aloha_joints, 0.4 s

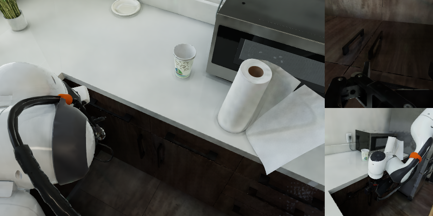R joints 23 26 19 -121 -46 140 72, 457 347 -57, 24 -22 -94, -7 97 -24, 88. Camera 164 -146 794, 49 30 -82, 52 -85 0
[0.409, 0.452, 0.331, -2.112, -0.799, 2.435, 1.250, 1.00]

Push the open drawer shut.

done
